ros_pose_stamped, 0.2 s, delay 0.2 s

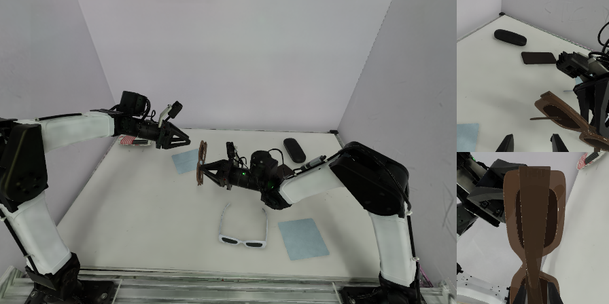R 305 82 185, 28 96 -2, 32 -11 -94, 15. L 397 152 230, 19 -89 -41, -92 -31 24, 32. Camera -172 9 674, 75 0 -66, 2 -100 2
right_pose: {position: {x: 0.3054, y: 0.0815, z: 0.1850}, orientation: {x: -0.712, y: -0.021, z: -0.219, w: 0.666}}
right_gripper: {position: 0.0147}
left_pose: {position: {x: 0.3967, y: 0.1518, z: 0.2296}, orientation: {x: 0.717, y: -0.437, z: 0.372, w: 0.395}}
left_gripper: {position: 0.0320}

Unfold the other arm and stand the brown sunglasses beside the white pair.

right_pose: {position: {x: 0.2416, y: 0.0913, z: 0.1549}, orientation: {x: -0.746, y: -0.089, z: -0.073, w: 0.655}}
right_gripper: {position: 0.0086}
left_pose: {position: {x: 0.3504, y: 0.1591, z: 0.2305}, orientation: {x: 0.689, y: -0.583, z: 0.341, w: 0.264}}
left_gripper: {position: 0.0203}
